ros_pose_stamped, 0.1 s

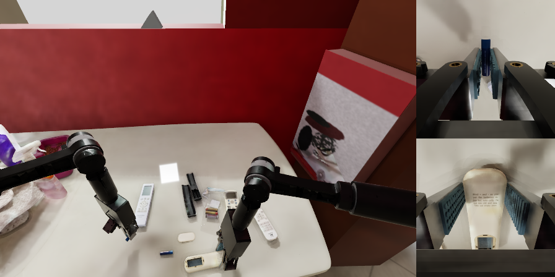R 360 -41 20, -4 19 -98, -99 -17 1, 43. L 419 265 60, 0 0 -100, 53 85 0, 9. Base. Camera 108 1 730, 77 0 -64, 0 -100 0
right_pose: {position: {x: 0.3603, y: -0.0408, z: 0.0197}, orientation: {x: -0.761, y: 0.642, z: 0.074, w: 0.059}}
right_gripper: {position: 0.0431}
left_pose: {position: {x: 0.4185, y: 0.2653, z: 0.0604}, orientation: {x: 0.273, y: 0.962, z: 0.001, w: 0.002}}
left_gripper: {position: 0.0092}
base: {forward: 0.0000, left: 0.0000, turn_left: 0.000}

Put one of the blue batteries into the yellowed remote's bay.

right_pose: {position: {x: 0.3604, y: -0.0407, z: 0.0197}, orientation: {x: -0.761, y: 0.642, z: 0.074, w: 0.058}}
right_gripper: {position: 0.0000}
left_pose: {position: {x: 0.4065, y: 0.2232, z: 0.0774}, orientation: {x: 0.351, y: 0.936, z: -0.002, w: 0.008}}
left_gripper: {position: 0.0000}
